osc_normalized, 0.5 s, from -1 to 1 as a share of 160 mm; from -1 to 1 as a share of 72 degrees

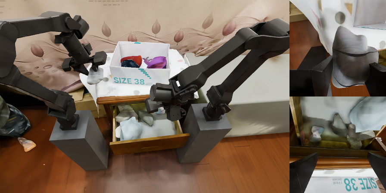R 63 -84 264, 42 27 -87, -31 94 14, 85. L 184 215 364, 5 -22 -97, -7 -97 22, 36. Camera -339 19 810, 64 -5 -77, -7 -100 1

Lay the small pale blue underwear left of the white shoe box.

[0.099, -0.004, -0.654, -0.013, -0.069, 0.168, -1.00, 0.649, -0.013, -0.186, -0.077, 0.018, -0.033, 1.00]
